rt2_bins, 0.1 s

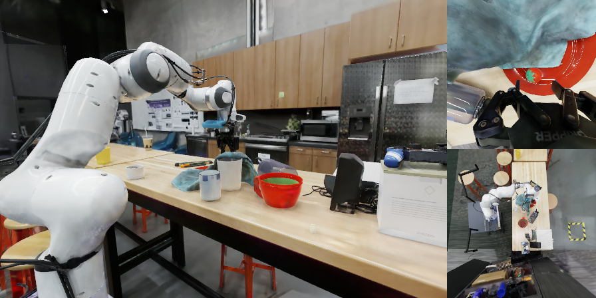R 684 16 91, -2 0 -100, 40 92 0, 69. Camera -186 -469 288, 85 50 -16, 50 -87 -4

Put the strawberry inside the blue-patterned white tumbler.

0 128 128 121 128 128 128 55
